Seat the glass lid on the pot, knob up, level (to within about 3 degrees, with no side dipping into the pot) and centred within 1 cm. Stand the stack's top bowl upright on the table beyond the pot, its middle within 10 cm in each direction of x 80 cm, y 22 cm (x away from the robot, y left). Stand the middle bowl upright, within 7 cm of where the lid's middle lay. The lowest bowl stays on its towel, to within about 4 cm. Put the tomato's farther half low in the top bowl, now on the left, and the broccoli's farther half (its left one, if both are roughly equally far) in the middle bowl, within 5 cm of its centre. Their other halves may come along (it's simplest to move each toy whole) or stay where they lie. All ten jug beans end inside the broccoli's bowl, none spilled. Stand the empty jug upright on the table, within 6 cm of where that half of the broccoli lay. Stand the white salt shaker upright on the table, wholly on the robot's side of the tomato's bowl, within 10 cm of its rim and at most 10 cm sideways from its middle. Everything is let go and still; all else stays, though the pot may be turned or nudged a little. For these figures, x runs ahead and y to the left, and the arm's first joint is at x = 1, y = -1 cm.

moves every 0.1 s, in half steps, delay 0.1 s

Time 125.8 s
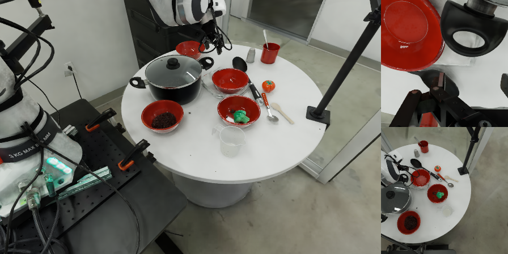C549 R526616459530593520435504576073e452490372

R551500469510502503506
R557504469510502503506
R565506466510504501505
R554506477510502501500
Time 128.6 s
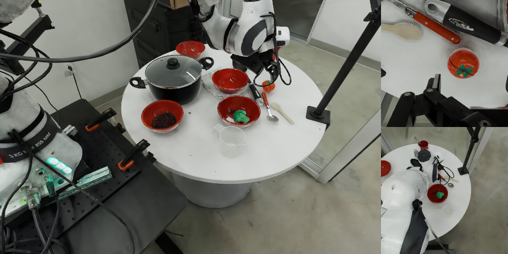C549 R576628427535592519447503585083e474509357

R513510507506500501500
R511510509506500501500
R509508509
R509508509
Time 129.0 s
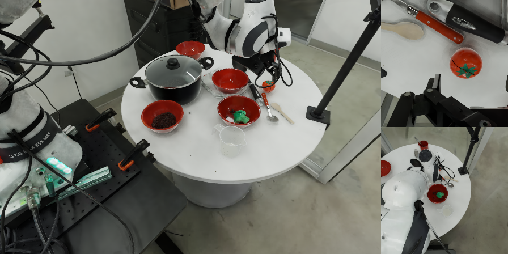C549 R576628427535592519447502585083e475511357

R509508507
R508506505
R506502503
hold
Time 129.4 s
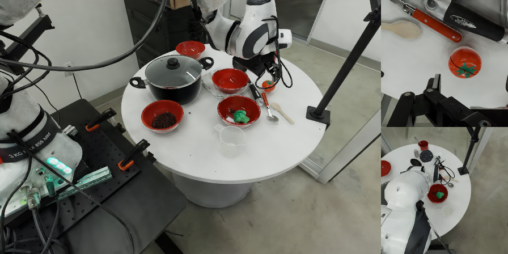C549 R577629427534592521447500585083e475512356

hold
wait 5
R510524505
R517544508
R521554512
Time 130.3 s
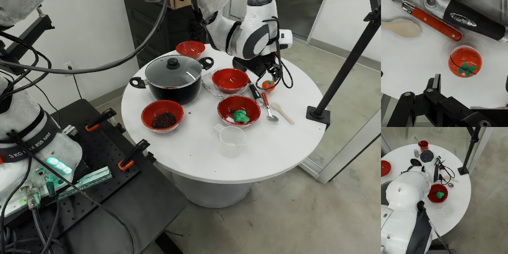C549 R578630428534591522447500585083e476515356

R525560514
R525556516
R523546516
R521538516
